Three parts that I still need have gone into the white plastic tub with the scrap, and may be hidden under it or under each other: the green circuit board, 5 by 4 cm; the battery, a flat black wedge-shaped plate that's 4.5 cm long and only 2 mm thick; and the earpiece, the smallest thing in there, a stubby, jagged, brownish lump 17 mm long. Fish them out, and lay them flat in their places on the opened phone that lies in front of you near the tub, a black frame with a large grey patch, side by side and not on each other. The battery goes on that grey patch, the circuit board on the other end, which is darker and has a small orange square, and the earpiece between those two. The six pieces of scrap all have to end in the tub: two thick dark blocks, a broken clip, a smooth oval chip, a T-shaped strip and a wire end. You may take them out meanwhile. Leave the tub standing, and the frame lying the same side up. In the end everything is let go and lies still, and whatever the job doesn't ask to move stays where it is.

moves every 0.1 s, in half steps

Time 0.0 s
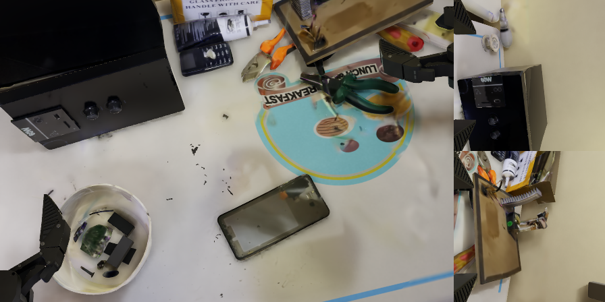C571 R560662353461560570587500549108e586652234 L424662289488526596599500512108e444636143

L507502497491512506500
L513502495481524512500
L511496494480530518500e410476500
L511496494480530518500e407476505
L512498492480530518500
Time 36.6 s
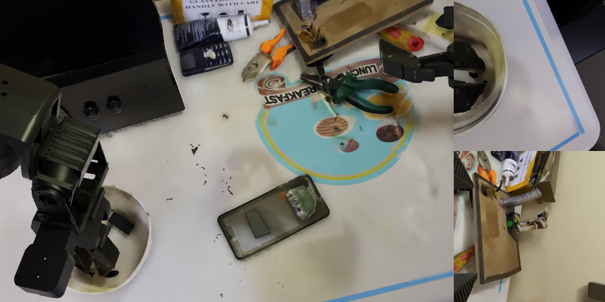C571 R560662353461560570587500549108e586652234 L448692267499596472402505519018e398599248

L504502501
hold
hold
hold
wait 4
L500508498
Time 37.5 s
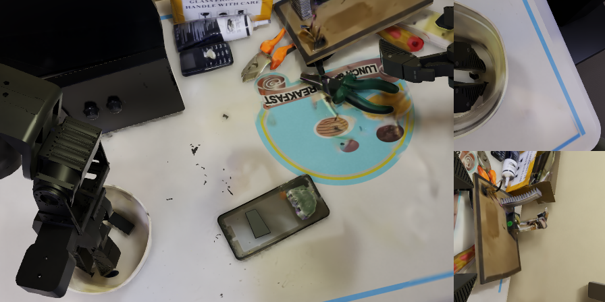C571 R560662353461560570587500549108e586652234 L449692267499596472402505519018e398599248

L501514496
L501512496
L501510496
L500506498
hold
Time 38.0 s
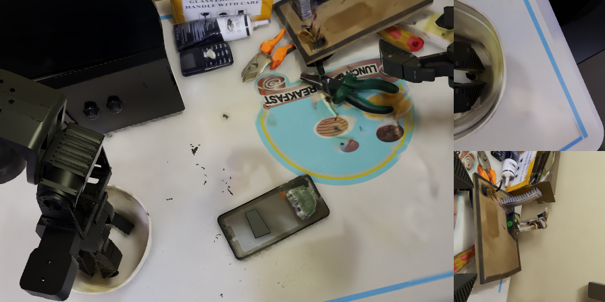C571 R560662353461560570587500549108e586652234 L449695266499596472402505519018e398601248

L500500500500500500482
L500500500500500500482
L500500500500500500489
L500500500500500500490
L500500500500500500490
L500500500500500500490
L501480504
L500462510
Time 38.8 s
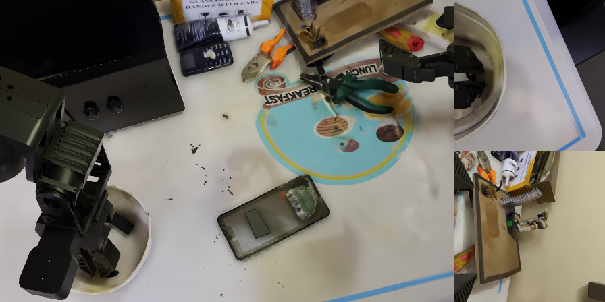C571 R560662353461560570587500549108e586652234 L449692267500596471402505519010e398599249

L498428522
L497402526
L495392532
L495394532
L496438520e503450507
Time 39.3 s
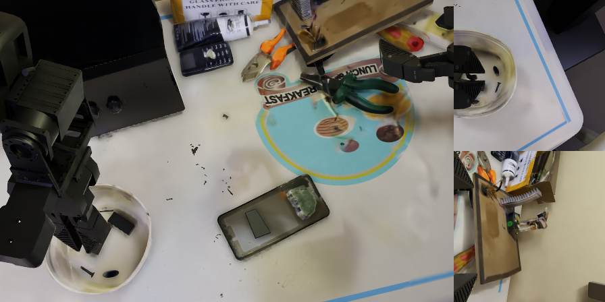C571 R560662353461560570587500549108e586652234 L450669273500596471402506519010e398587250

L496482509e503474505
L494500499
hold
hold
hold
L527500506500492500490
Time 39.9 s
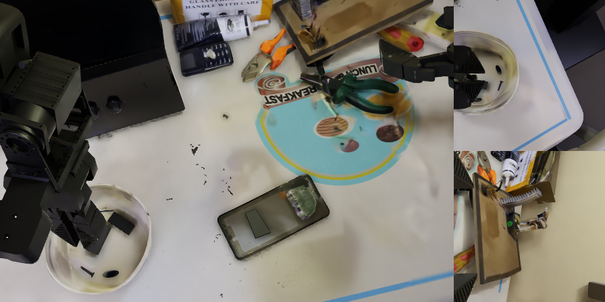C571 R560662353461560570587500549108e586652234 L450668274500596472402505518010e399584251

L557500512500482500490
L573500511500480500490
L547500508500488500490
L548500506500488500490
L561500511500480500490
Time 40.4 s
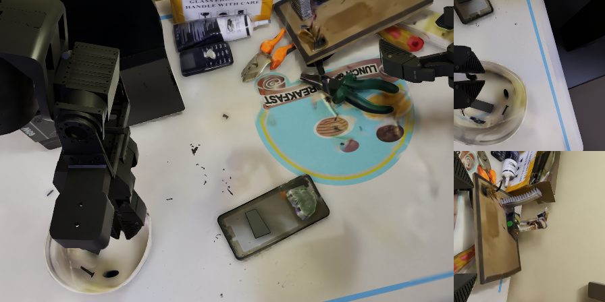C571 R560662353461560570587500549108e586652234 L464668277503596472400504502010e403584255

L575498511500480498490
L547498508500488498490
L547502508498488500490
L561508513498480500490
L573508513500478498490e534494523
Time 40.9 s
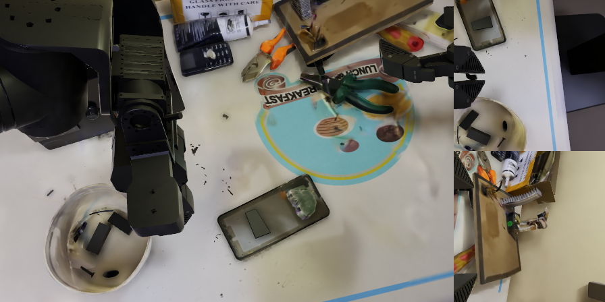C571 R560662353461560570587500549108e586652234 L480669280509596473401505485010e410584260

L545504507500486500490e521492515
L542508507500486502490
L557516512500476500490
L563518509500476498490
L562520509500476500490
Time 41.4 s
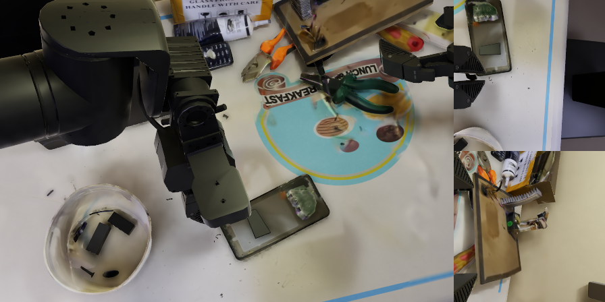C571 R560662353461560570587500549108e586652234 L494672283513596476406505466010e417585264

L565522509498476500490
L566522507498476500490
L563524511500474500490
L565526511500474498491
L560524508500476498491
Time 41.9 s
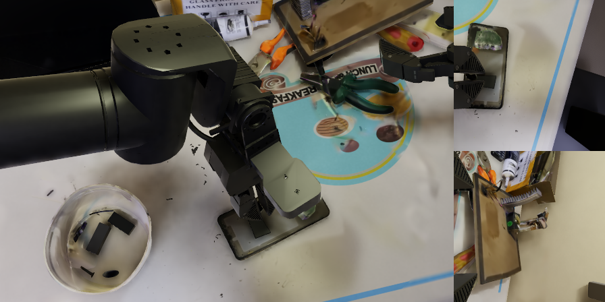C571 R560662353461560570587500549108e586652234 L510679286519596480416505446010e426590268

L546530505498482500491
L536534503498488500491
L530534504500488500491e520544500
L520526502500492500491e511540496
L513522497
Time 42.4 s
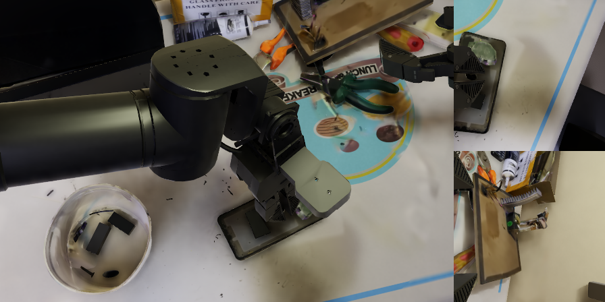C571 R560662353461560570587500549108e586652234 L518686287521596482422505438010e431597268

L504520501
L500520498
L500518498
L500518498e501526494
L500516498e500530492
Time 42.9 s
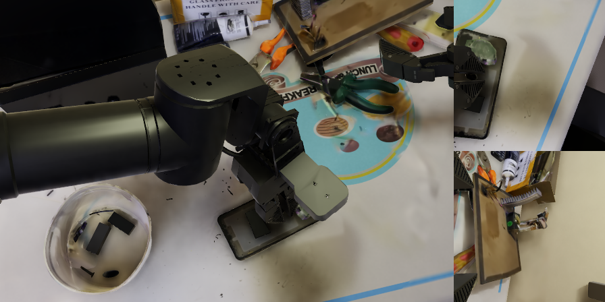C571 R560662353461560570587500549108e586652234 L518691287521596482422505438010e432601268

L503514496
L500512500
L500506500
hold
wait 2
L500502500498500500514
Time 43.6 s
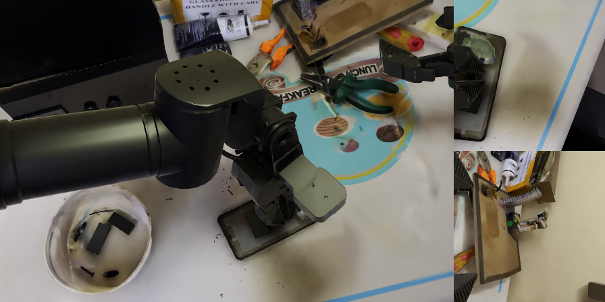C571 R560662353461560570587500549108e586652234 L518693287521596482422505437010e432604267

L500502500500500500508
L500500500500500500506
hold
hold
hold
L500482500
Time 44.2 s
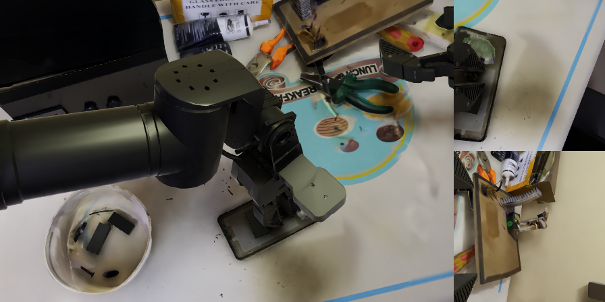C571 R560662353461560570587500549108e586652234 L518693287521596481422505437017e432603267

L500464500
L501434504500500500529
L499416504500500500529
L503408505502500498540
L501410504502500498537
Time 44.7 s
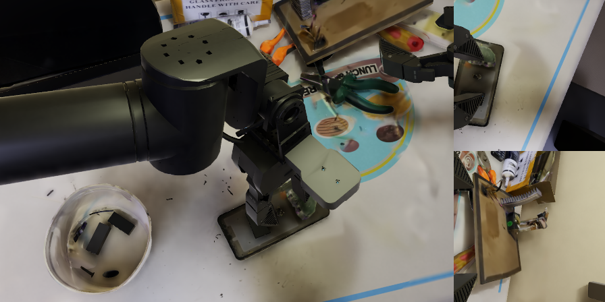C571 R560662353461560570587500549108e586652234 L518675287521596481422504437054e429596268

L501444504502500498526
L501480504502500500514
L500498500500500500505
Le498510498
hold
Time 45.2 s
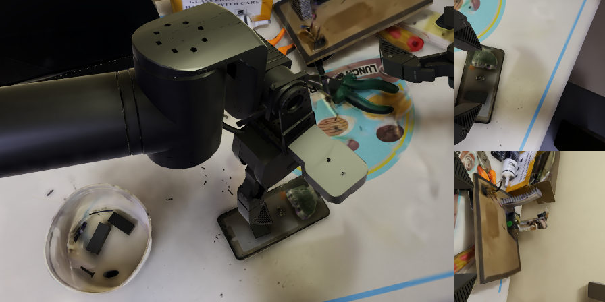C571 R560662353461560570587500549108e586652234 L518670287521596481422505438074e428593268

hold
hold
hold
hold
hold
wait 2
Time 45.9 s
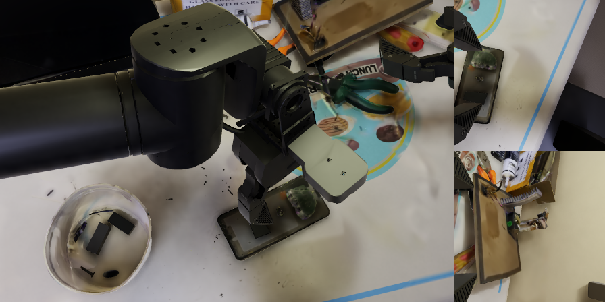C571 R560662353461560570587500549108e586652234 L518670287521596481422505437074e428594268

hold
hold
hold
hold
hold
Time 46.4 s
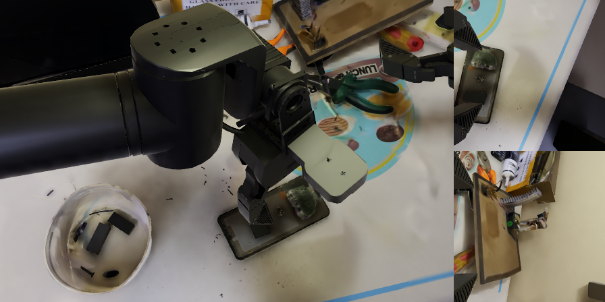C571 R560662353461560570587500549108e586652234 L518670287521596481422505437074e428594268

hold
hold
hold
hold
hold
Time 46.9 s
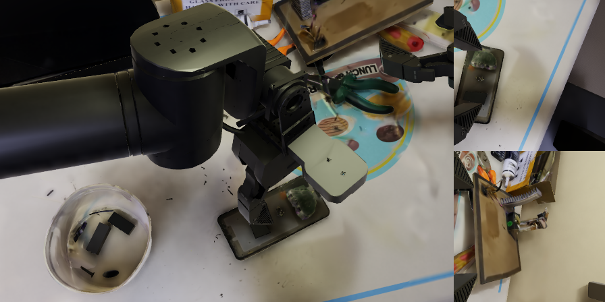C571 R560662353461560570587500549108e586652234 L518670287521596481422505437074e428594268

done
